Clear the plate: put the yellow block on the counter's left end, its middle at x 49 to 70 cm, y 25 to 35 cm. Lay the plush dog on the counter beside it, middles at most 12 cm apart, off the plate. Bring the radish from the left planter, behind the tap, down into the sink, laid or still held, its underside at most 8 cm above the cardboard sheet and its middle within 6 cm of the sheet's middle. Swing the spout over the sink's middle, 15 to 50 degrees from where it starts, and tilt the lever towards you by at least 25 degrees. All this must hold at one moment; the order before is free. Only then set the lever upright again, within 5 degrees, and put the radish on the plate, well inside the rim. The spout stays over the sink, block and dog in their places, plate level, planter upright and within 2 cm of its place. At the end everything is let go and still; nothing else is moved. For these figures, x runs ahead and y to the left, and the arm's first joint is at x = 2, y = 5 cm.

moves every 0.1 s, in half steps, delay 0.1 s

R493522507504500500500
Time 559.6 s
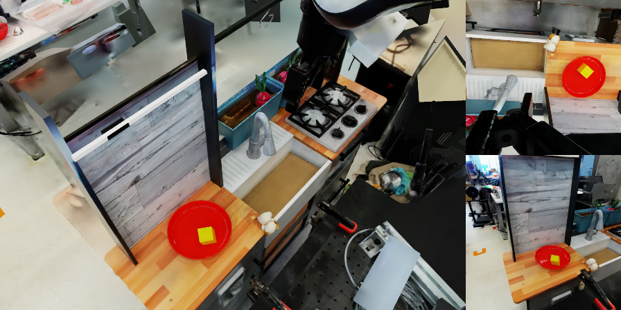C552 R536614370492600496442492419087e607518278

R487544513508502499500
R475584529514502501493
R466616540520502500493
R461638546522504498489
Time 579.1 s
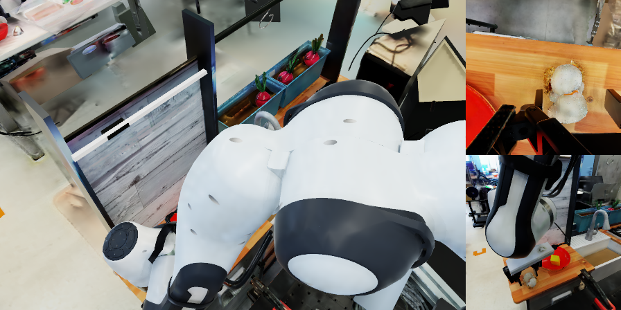C552 R469724317515599504444512418066e531569300

R509412529496478504500
R525430550495466509500
R541458570493456511500
R549478583491450515500
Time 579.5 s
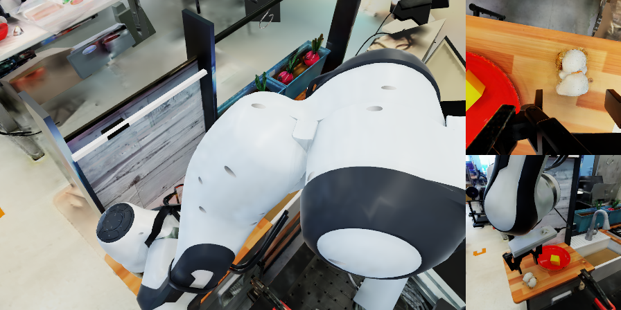C552 R469712322512599505452511413066e536560301

R547494588492446517500
R543500586492444519500
R537504583492442519500
R532504581492442521500
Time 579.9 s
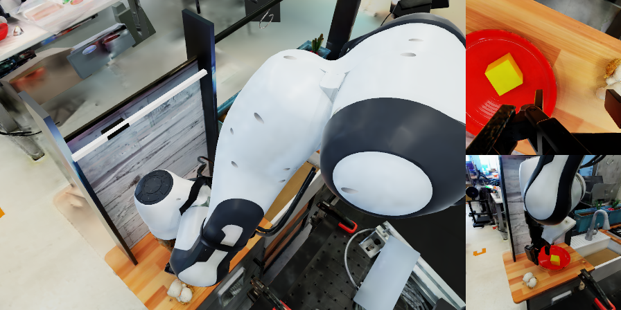C552 R477711336505600504475505403066e543556311

R530506579494444521500
R528508580494444521500
R521512568494452519500
R512514557494458519500
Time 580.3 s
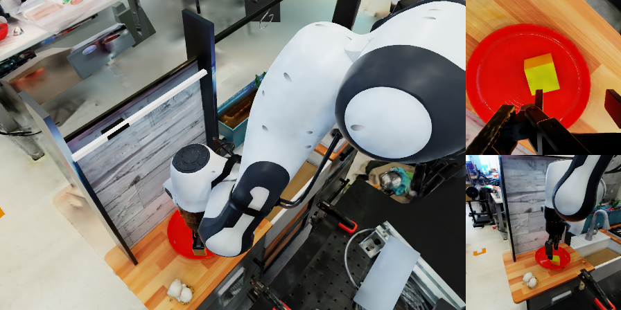C552 R485711349498600501501501400066e551556322

R500518542496468517500
R493520531497474514500
R486518518499482512500
R481516508499488510500
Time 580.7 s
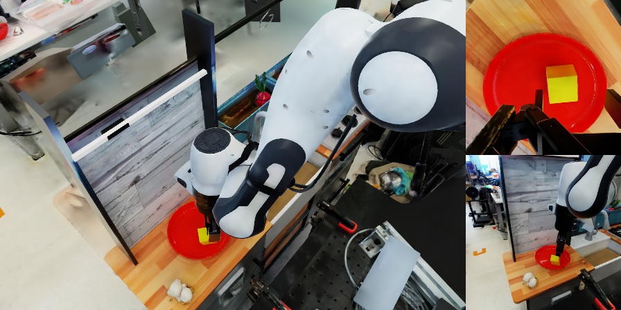C552 R489712356494600498516499401066e557557329

R478514504499492508500
R479512506499494508500
R479512508499496508500
R481512510501496508500
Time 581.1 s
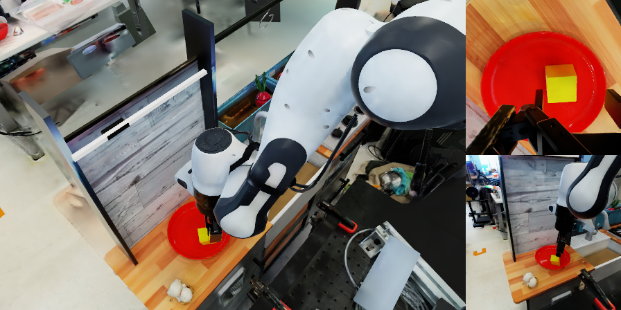C552 R489712355493600498519499402066e557558330

R483512512501498506500
R487510509
R489508507
R492504505
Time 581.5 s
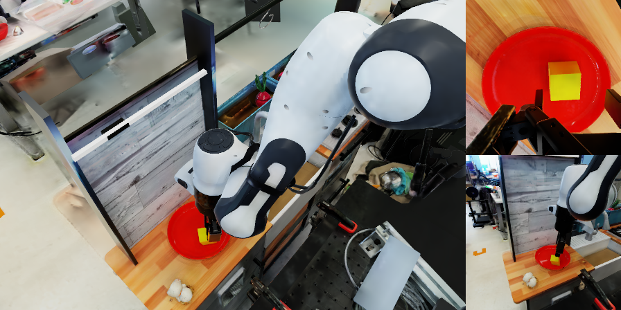C552 R487713356490600498520499402066e557559331

R494500501
hold
hold
R502498500
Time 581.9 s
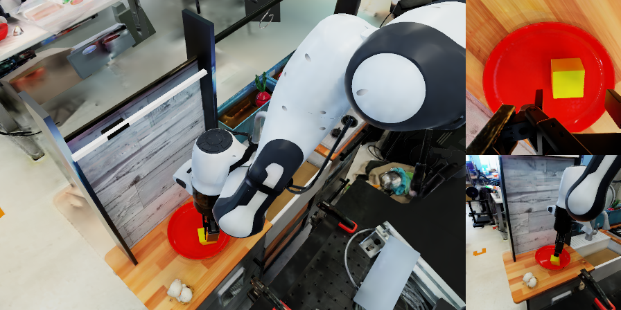C552 R486714357490599498520500402066e557560332

R504498500
R504498500
R504498500
R504498500
R504498500
R504498500
R504498500
R504498500
R504498500
R504498500
R504498500
R502520500
R502536500500498500500
R500550498
R494556499
R486554501
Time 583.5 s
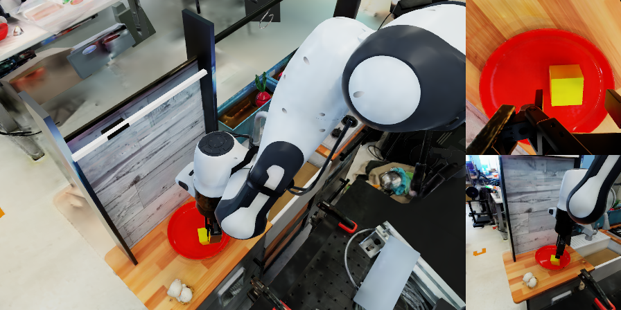C552 R488717356491600497520499402066e556562332

R481548506
R479540506
R479536508
R481534508502498504500
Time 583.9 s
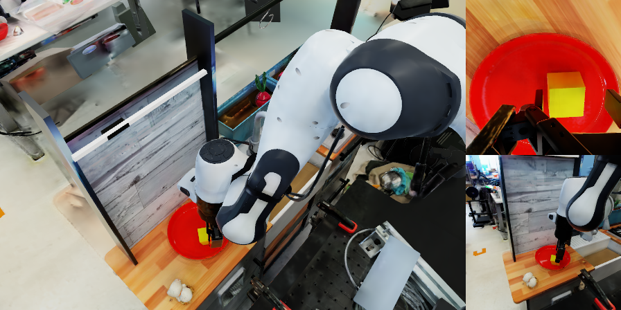C552 R488722356491600497521498402066e555566333

R481534508
R483534506
R483528506
R483522506
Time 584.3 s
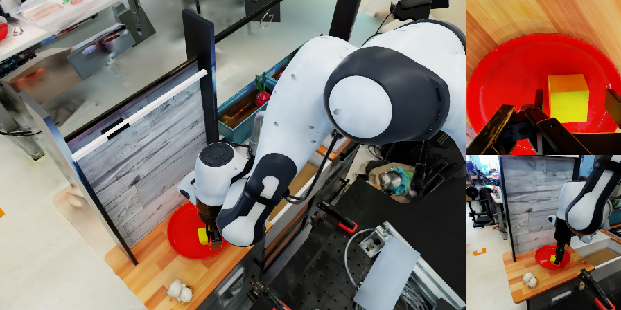C552 R488725356491600497521499402066e553568334

R483516506
R484514506
R488512505
R492510503
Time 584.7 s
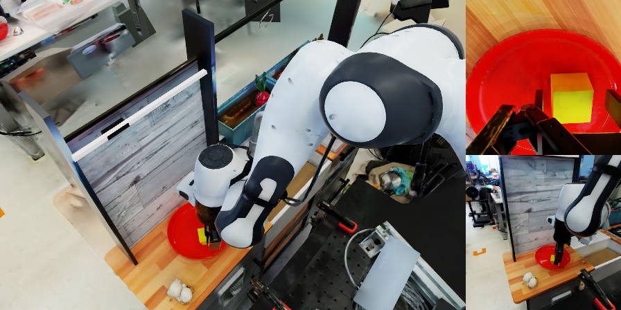C552 R486726356490599497521499402066e553570334

R496506502
hold
hold
hold
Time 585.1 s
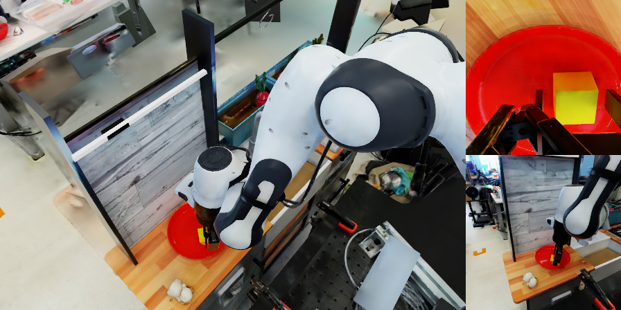C552 R485727357490599498521500402066e552571334

hold
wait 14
R502498498500500498460
R502498498500500498460
R502498498500500498460
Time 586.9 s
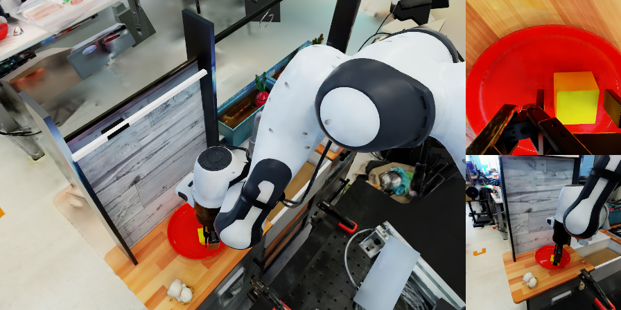C552 R485727357489599498521500402059e552571334

R502498498500500498460
R502498498500500498460
R502498498500500498460
R502498498500500498460
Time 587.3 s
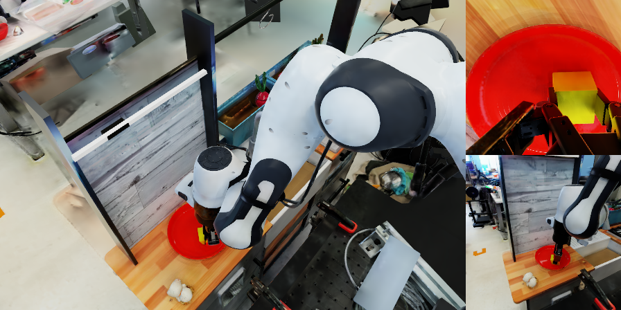C552 R485727357489599498521500402041e552571334

R502498498500500498460
hold
hold
hold
